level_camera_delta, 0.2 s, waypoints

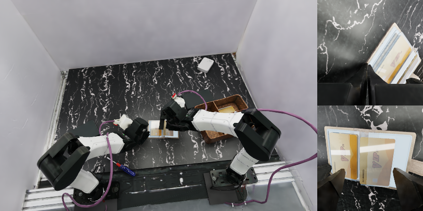R 29 844 414, -29 82 49, 95 30 6, 77. L -83 873 388, 11 76 64, 61 -56 56, 0. Camera 891, -2 84 54, 100 2 0

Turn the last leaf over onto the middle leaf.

R500502504502500496501 L496508498498500503500
